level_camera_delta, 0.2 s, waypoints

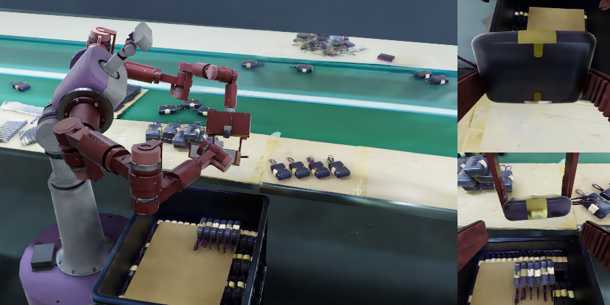R -26 1023 1454, 16 65 74, 97 1 -22, 92. L -9 1052 1522, -7 80 -60, -99 0 12, 87. Camera 1173, 0 56 83, 100 0 0

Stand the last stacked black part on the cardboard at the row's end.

R502498498500501500500 L499499483494512502459
